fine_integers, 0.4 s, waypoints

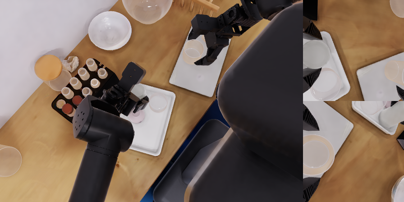R 282 -257 51, 32 37 -87, 77 -64 0, 85. L 335 -21 54, 0 -50 -87, -100 -1 0, 52. Camera 140 150 951, 16 -20 -97, -78 -62 0
28245,-25705,5080,-25820,-12047,-6819,8462,33550,-2119,5368,19319,-19223,5188,5213

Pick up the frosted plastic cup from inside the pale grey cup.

28247,-25628,5073,-25808,-12024,-6830,5296,33326,-2220,5286,19300,-19189,5119,6426
